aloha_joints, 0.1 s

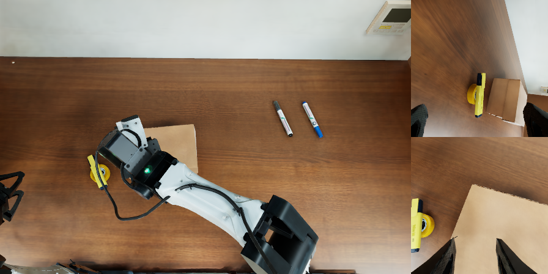R joints 57 111 88 -30 20 26, 325 146 160, 60 31 -74, 42 -91 -4, 37. L joints 68 97 56 -53 60 20, 235 446 124, 79 -36 -49, 34 -41 85, 85. Camera 44 -31 835, 43 0 -90, 1 -100 1
[1.188, 1.694, 0.979, -0.919, 1.046, 0.350, 0.89, 1.001, 1.933, 1.536, -0.516, 0.348, 0.449, 0.39]

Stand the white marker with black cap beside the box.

[1.188, 1.694, 0.979, -0.919, 1.046, 0.350, 0.90, 0.934, 1.814, 1.403, -0.460, 0.305, 0.372, 0.40]
